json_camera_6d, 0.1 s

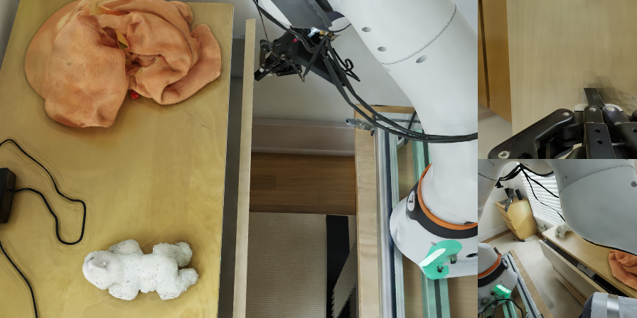R 47 -195 1373, -65 47 60, -76 -34 -56, 0. Camera 1033, 0 -48 -88
{"arm": {"position": [0.047, -0.195, 1.373], "rotation": [0.058, 0.813, -0.579, -0.757, -0.342, -0.557], "gripper": 0.000}}

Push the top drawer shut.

{"arm": {"position": [0.013, -0.191, 1.373], "rotation": [0.084, 0.822, -0.563, -0.709, -0.347, -0.613], "gripper": 0.000}}
